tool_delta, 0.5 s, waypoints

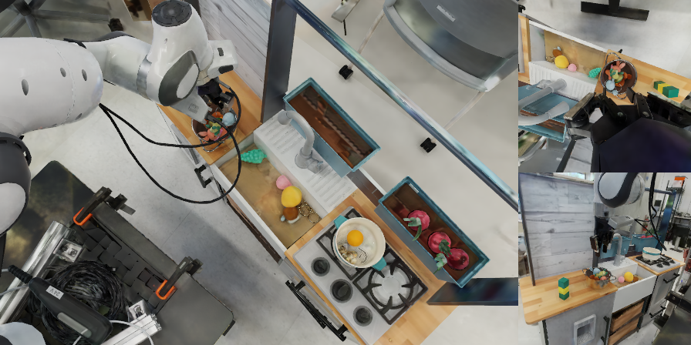R -114 896 451, 12 99 -3, -86 12 50, 50. Camera 1064, 0 96 29, 100 0 0

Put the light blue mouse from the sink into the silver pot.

R498500503501500500499
